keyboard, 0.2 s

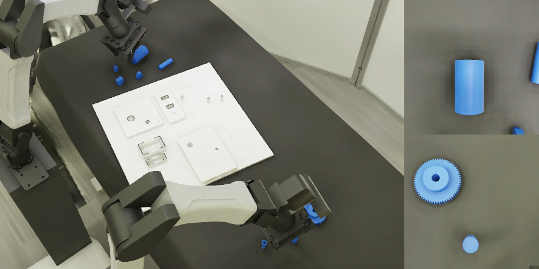R 180 1040 455, 47 86 19, 38 -1 -92, 31. L -234 1038 1029, 21 94 27, 79 0 -61, 50. Camera 1098, 0 81 58, 100 0 0

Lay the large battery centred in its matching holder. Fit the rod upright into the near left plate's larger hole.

R> d9 w3 L> d5 r1 w7 x1
